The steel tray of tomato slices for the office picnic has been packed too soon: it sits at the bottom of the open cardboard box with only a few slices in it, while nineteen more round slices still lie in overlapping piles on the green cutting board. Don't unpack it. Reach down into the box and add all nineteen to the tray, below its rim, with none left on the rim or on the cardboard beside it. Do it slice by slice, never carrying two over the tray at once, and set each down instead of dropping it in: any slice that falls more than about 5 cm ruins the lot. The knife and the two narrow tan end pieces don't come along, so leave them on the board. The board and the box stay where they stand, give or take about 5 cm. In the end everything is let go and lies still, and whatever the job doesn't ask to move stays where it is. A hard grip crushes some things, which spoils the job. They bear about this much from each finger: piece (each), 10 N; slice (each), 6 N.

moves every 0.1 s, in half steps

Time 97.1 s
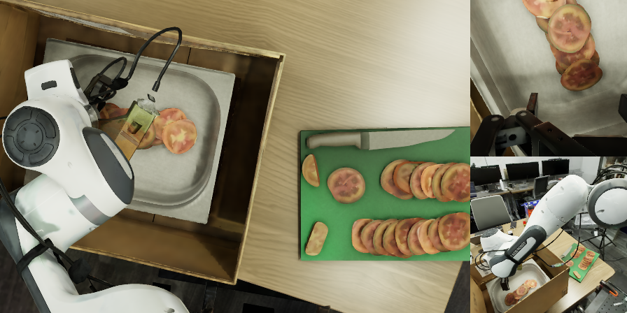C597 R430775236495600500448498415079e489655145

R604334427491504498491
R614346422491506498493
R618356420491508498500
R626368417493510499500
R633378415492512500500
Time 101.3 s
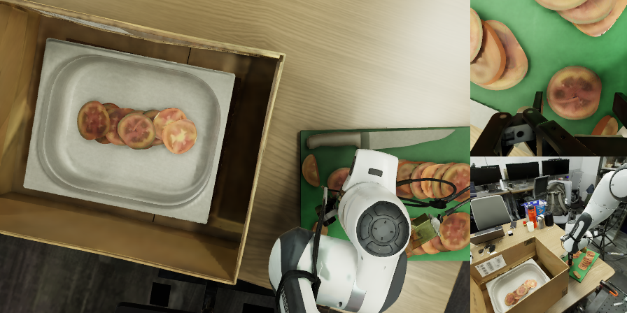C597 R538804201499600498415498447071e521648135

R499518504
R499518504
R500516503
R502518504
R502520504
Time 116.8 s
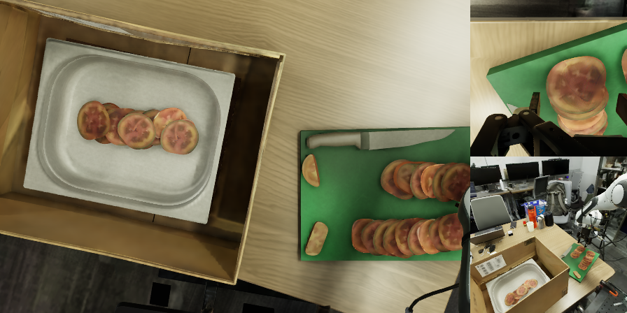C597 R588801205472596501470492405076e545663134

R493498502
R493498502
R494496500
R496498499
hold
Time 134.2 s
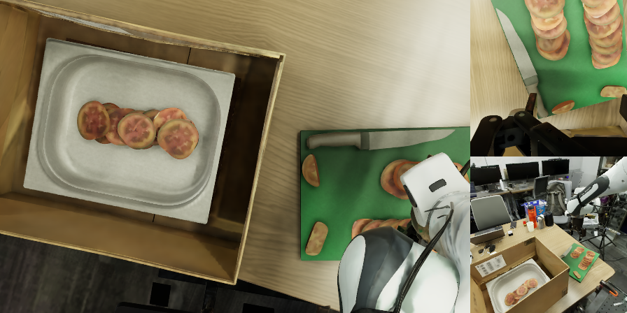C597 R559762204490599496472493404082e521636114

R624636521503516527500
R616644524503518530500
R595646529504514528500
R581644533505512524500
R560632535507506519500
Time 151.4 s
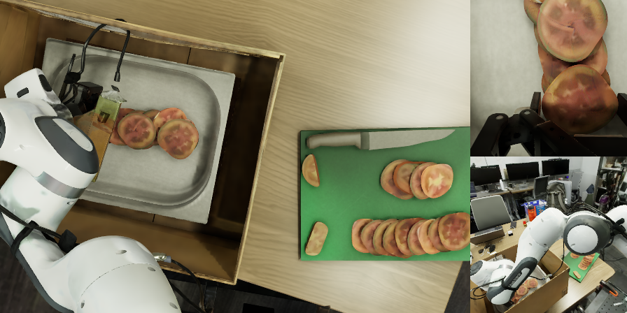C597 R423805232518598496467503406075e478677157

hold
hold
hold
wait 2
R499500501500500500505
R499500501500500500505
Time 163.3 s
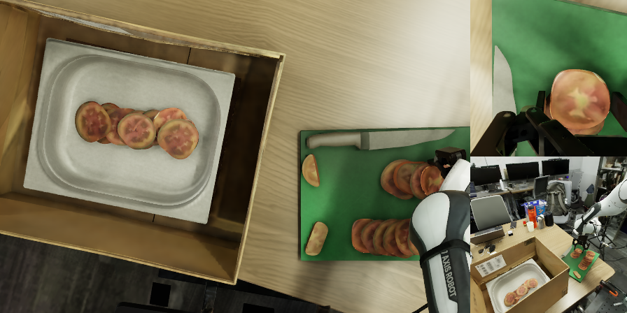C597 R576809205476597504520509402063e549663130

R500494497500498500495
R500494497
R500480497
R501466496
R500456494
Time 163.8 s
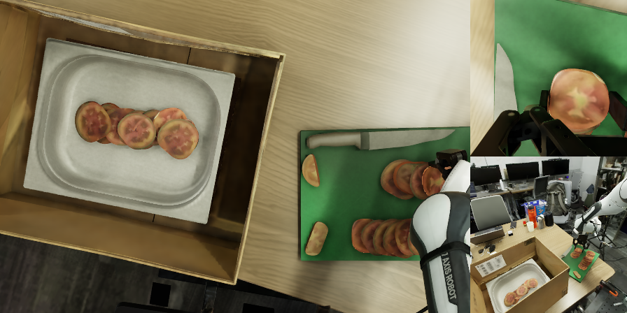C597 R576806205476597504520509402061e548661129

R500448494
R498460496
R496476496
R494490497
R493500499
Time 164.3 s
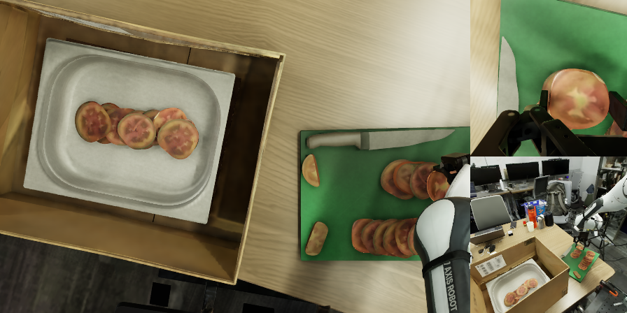C597 R577800204477597503521508403061e546657127

R494502503
R496500504
R497500506
R497500506
R499502504
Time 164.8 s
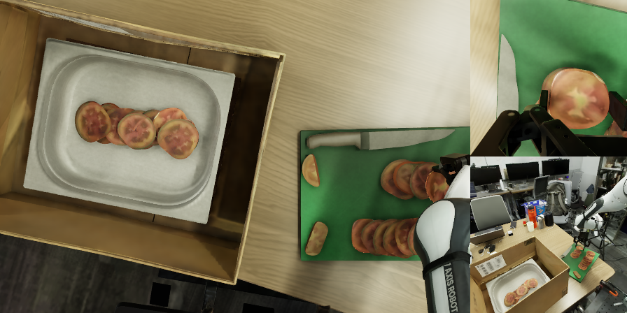C597 R576800204477597504521509403061e546657127

R499502504
R499502504
R499502504
hold
hold
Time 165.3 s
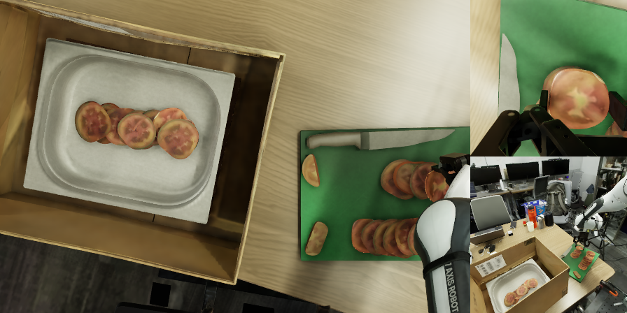C597 R576800204476597504520509402061e546657127

hold
hold
hold
hold
hold
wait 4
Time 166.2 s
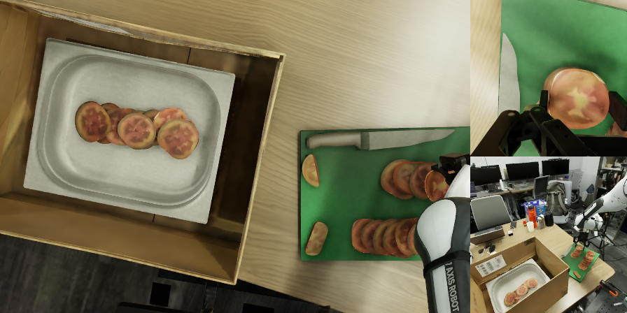C597 R576801204476597504521509403061e547657127

hold
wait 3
R497478500499502499500
R494456500
R479418502498506496500
R463384502495510493500
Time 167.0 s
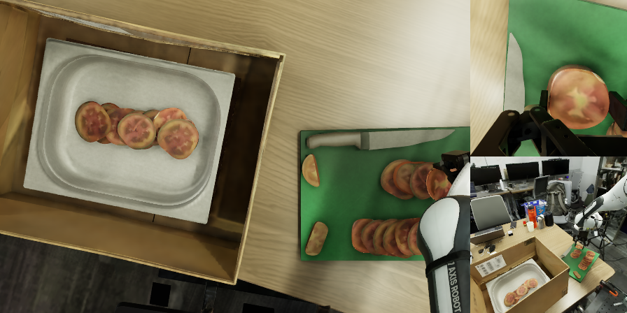C597 R576797206475597505520510403061e544655126

R434352502492518488500
R409336499489524482500
R384334495488530478500
R369340490487534475500
R360354484487532475500
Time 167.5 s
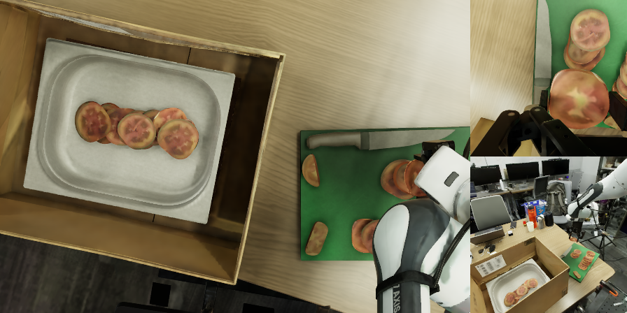C597 R559770212483598503508504400061e528641120

R360368482489530476500
R362382483492524479500
R363394484492518482500
R359406489495512485500
R358416493496510486500
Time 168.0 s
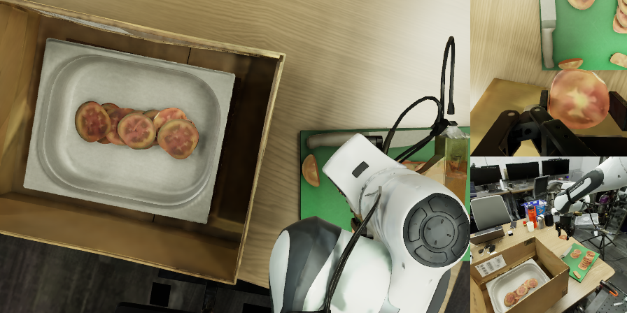C597 R530749215489599500499500400061e510632111

R353430499499508489500
R347438502500508492500
R343454504500508492500
R339464508500508494500
R338478515500508494500
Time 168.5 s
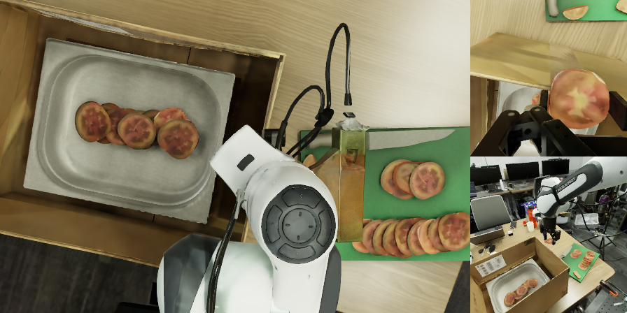C597 R498739218492600499499499400061e502630108

R338486521501508496500
R340506525501508496500
R343524531500508494500
R367572534500506494500
R390612538501506496500
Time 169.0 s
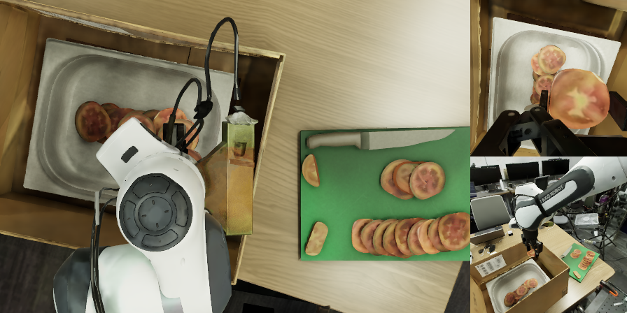C597 R467741220493600498498498400061e499632113

R428654538503506497500
R455680535504506498500
R476692530504506498500
R490696523506506497500
R494686519507506498500
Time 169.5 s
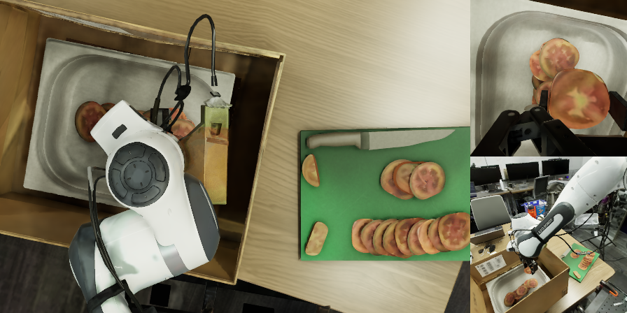C597 R460773222493600496497496400061e503643133

R494672516507504498500
R494642516507504498500
R494616516508504497500
R493594520508504497500
R493582520510504495500
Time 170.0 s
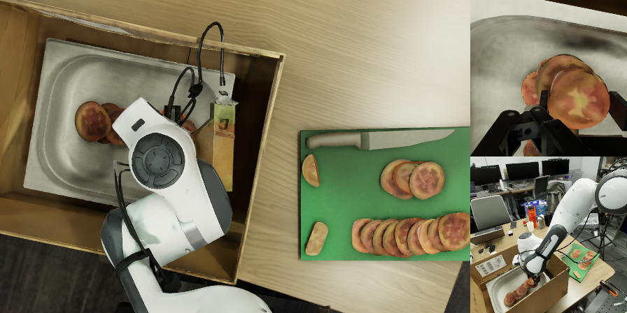C597 R460797222492600496497495400061e504654146

R493554520508502497500
R494530519508502497500
R495510517510502498500
R497500516511502497500
R496500513510502495500
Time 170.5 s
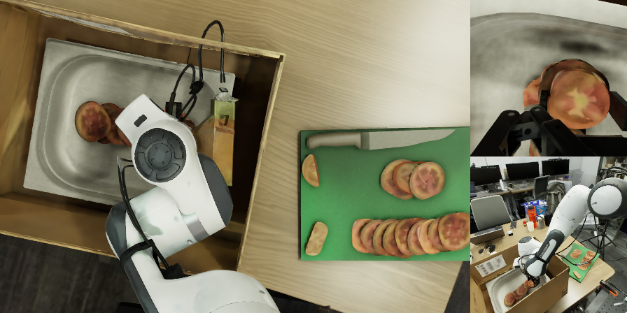C597 R459803223492600496496496400061e503659150

R496500510508502497500
R497500506507502498500
hold
hold
R503502494
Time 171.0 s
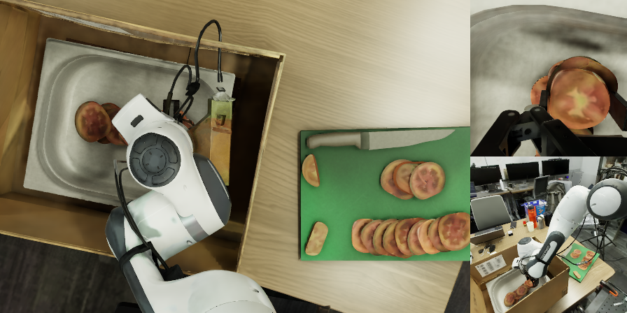C597 R459804225493600500496500400061e502659150

R503500494
R503500494
R501498496
R501498496
R501496499
R501496499
R501496499
R501496499
R501496499
R501496499
R501496499
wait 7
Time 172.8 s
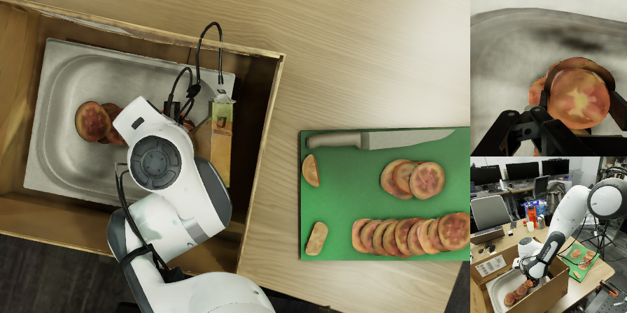C597 R459803224493600500495500400061e502659149

R500500500499500499508
R499500499499500499508
R499500499499500499506
hold
hold
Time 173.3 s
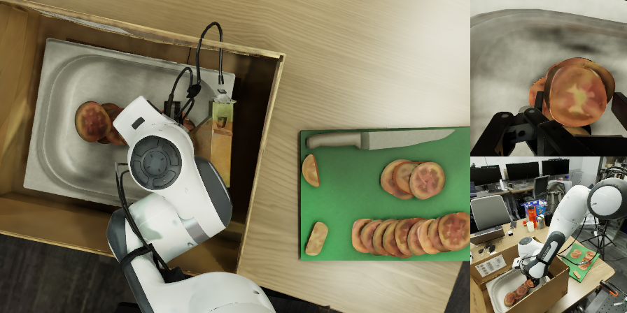C597 R459803224493600500495500400069e502659149

hold
R499478499
R500454500
R500414500
R501382499
R508350494
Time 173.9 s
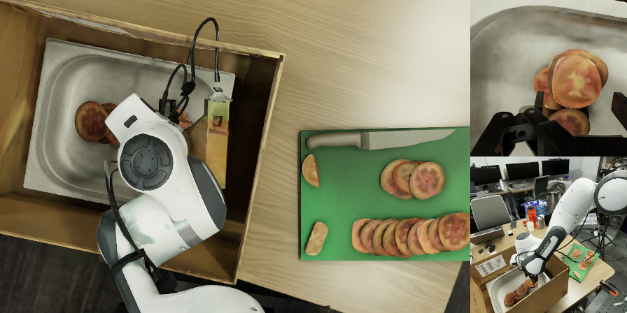C597 R459793226495600500494500400069e502653144

R515330489
R528320484
R536318481
R553322477500496503509
R562328476500496503509
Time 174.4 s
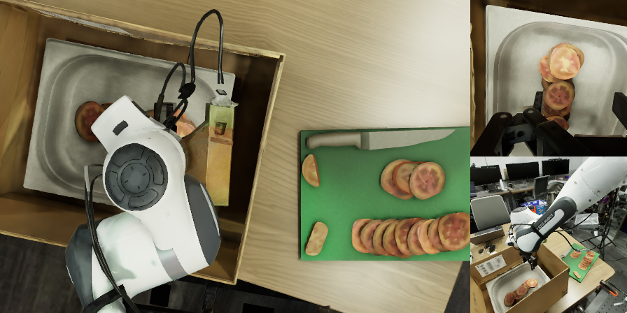C597 R464760225495600499494499400074e502638127

R586344473500496503507
R605358473
R630392469
R649418470502496504500
R664458468502496504500
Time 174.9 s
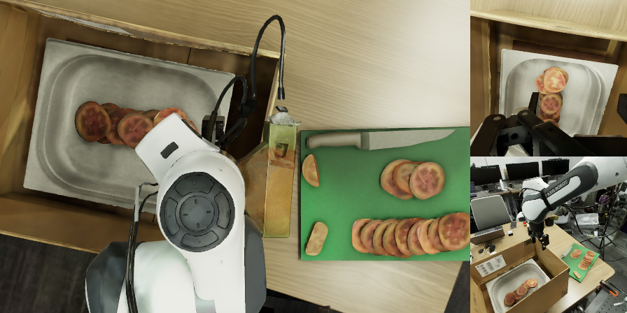C597 R486736220496600499494499400078e500630109

R671486469503496506500
R668516469503496506500
R666534472503496506500
R660552475503496506500
R656564482506496505500
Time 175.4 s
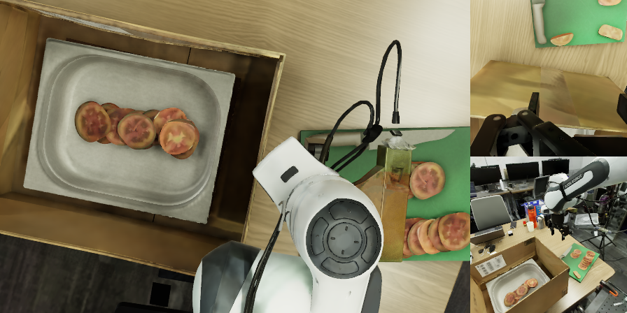C597 R518739212496600497493496400078e503629105

R652580489507496507500
R649594497509498505500
R644610501507506507500
R643622503506514508500
R639634504503524511500
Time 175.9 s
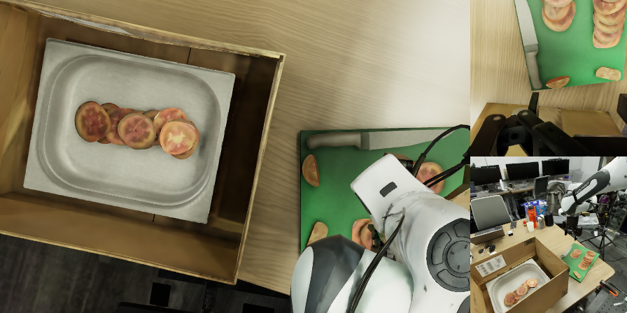C597 R542752207492600498488497401078e511631109

R636642507502534513500
R627650512502540515500
R620658519502546515500
R602658525502542515500
R585656528502536513500
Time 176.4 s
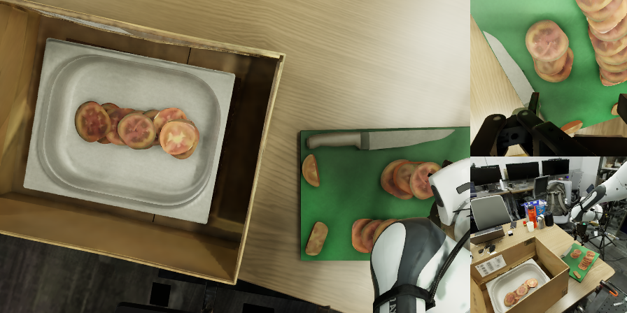C597 R565779201483599498464492407078e529641120

R565642532503526508500
R550628534505520507500
R534604534506512503500
R526584531506508503500
R523556529506506500500
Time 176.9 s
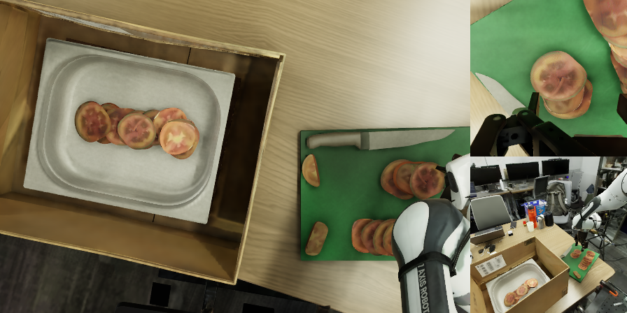C597 R571797202480598499456490411078e539652128

R520536526506506500500
R520522523507504498500
R518518522507504498500
R517518520506504497500
R515518519504504498500
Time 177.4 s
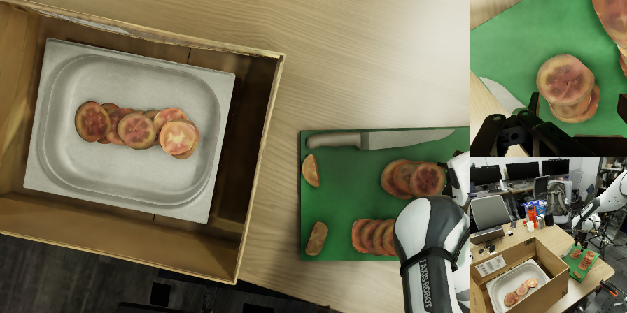C597 R572799203480598500455491411078e541654129

R512518514
R509516511
R505512507
R502504504
hold
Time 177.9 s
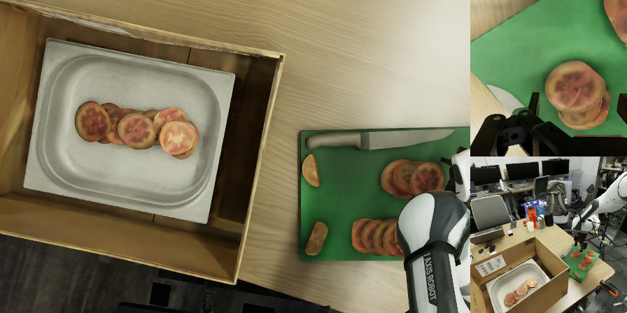C597 R573802205480598501454492412078e542657130

R497496500
R497494500
R497496497
R498496496
R498496496
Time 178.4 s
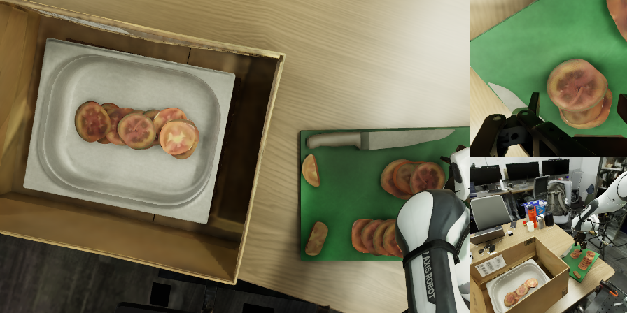C597 R573801205480598501454492412078e542657131

R500496494
R498496496
R498496496
R498496496
R498496496
R498496496
R498496496
R498496496
R497498494
R497498494
R497500494
R497500497
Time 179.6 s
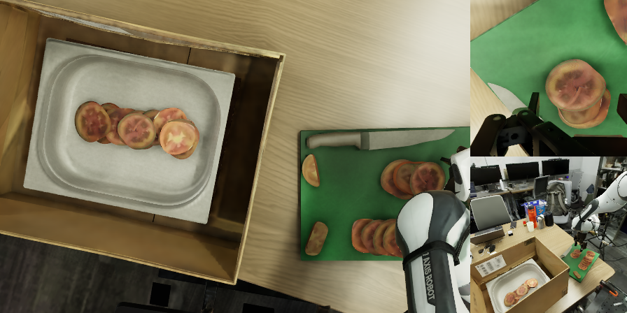C597 R573801205480598501454492412078e541656131

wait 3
R500506500499500499500
R500512500498500496500
R501518499497502494500
R503522500495502493500
R503526503495504490500
R504528504497504492500
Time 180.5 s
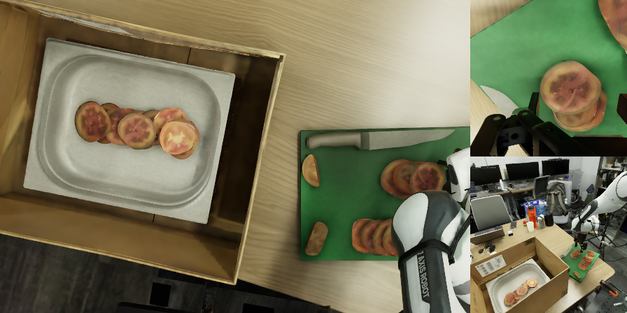C597 R572802204481598499454491412078e540656131

R506532505497504492500
R507536507498504493500
R510540507498504493500
R512538508500504494500
R510538509500502494500
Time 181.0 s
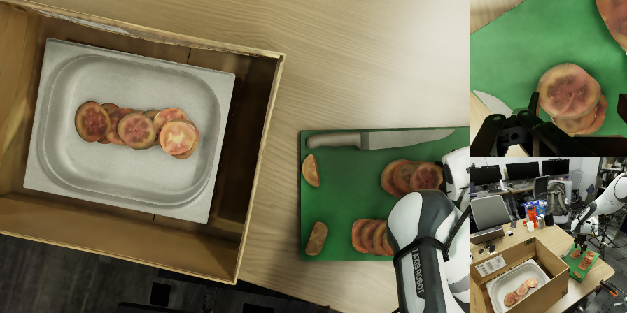C597 R572805203482598498453490412078e540657133

R512538511501502493500
R511532512501502493500
R511528512501502493500
R511524512500502494500
R512522511500502494500
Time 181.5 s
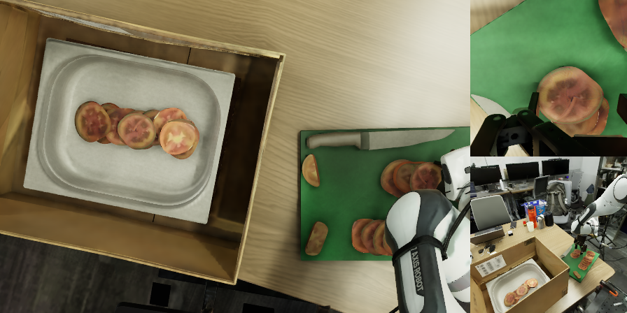C597 R572806203482598499453490412078e541658133

R512522511500502494500
R512522511500502494500
R509520511
R508516512
R506510511
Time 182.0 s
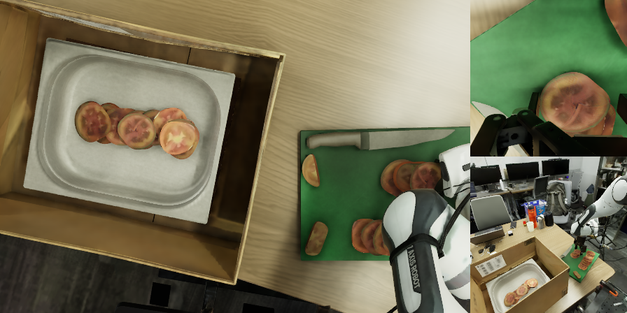C597 R572809203484599498452491413078e541660134

R505502507
R503498503
R500496500
R499496499
R497496497
R498496496
R498498496
R498498496
R498498496
R498496496
R498498496
R498498496
R498498496
R497498497
R497498497
R498498496
R498496496500500500493
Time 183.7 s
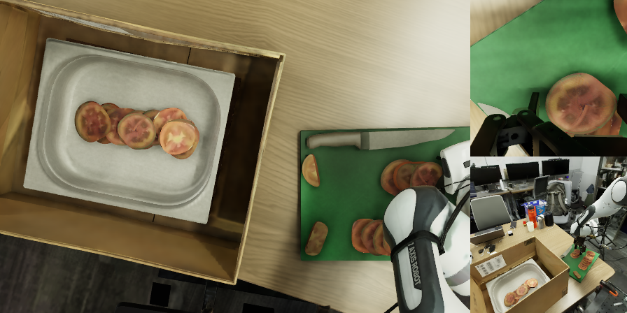C597 R573810204485599499452491413077e542661135

R498496496500500500493
R500494497500500500495
R499494499
R500478500
R500464500
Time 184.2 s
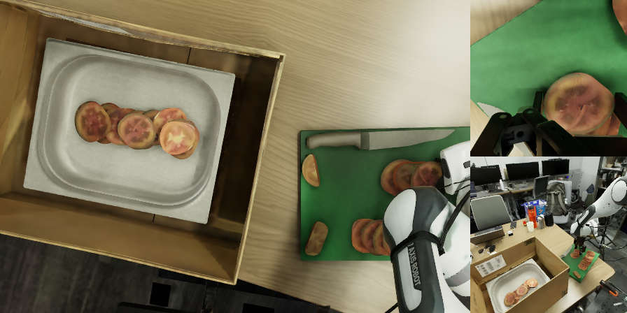C597 R573809204485599499452492413071e541660135

R501450501
R499444501
R496456499
R494472497
R493486496
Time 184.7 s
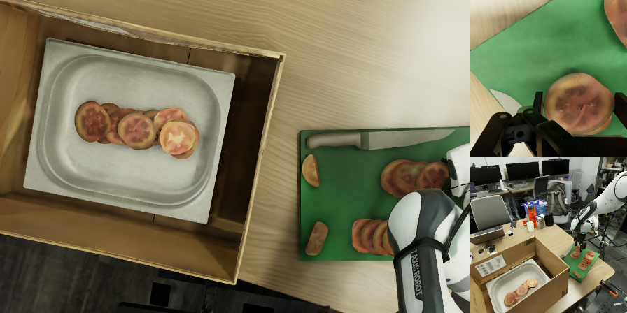C597 R574802205486599499453492412071e540657132

R491494498
R491498498
R493496499
R494496500
R496496502
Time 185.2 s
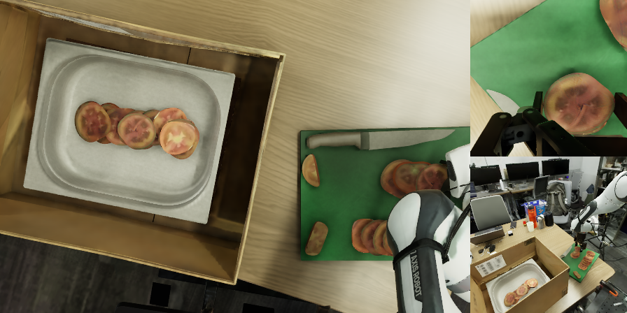C597 R574802204485599498452491412071e539656132

R496496502
R497496503
hold
hold
hold
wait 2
